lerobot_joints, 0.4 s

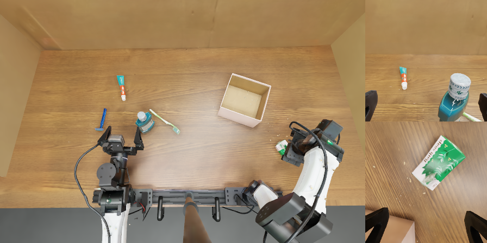R joints -42 69 48 -55 -5 72, 187 -405 123, 25 -12 -96, -88 38 -27, 87. L joints 2 1 2 -5 4 -2, 247 241 193, 100 -4 -8, -4 -100 2, 100. Camera 32 23 908, 32 0 -95, -2 -100 0
{"right_j1.pos": -41.7, "right_j2.pos": 69.4, "right_j3.pos": 48.3, "right_j4.pos": -54.8, "right_j5.pos": -4.5, "right_j6.pos": 72.0, "right_grip.pos": 86, "left_j1.pos": 1.9, "left_j2.pos": 1.0, "left_j3.pos": 2.0, "left_j4.pos": -5.1, "left_j5.pos": 3.9, "left_j6.pos": -1.5, "left_grip.pos": 100}

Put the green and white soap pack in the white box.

{"right_j1.pos": -44.3, "right_j2.pos": 88.0, "right_j3.pos": 60.6, "right_j4.pos": -62.2, "right_j5.pos": -0.1, "right_j6.pos": 102.0, "right_grip.pos": 85, "left_j1.pos": 1.9, "left_j2.pos": 1.0, "left_j3.pos": 2.0, "left_j4.pos": -5.1, "left_j5.pos": 3.9, "left_j6.pos": -1.5, "left_grip.pos": 100}
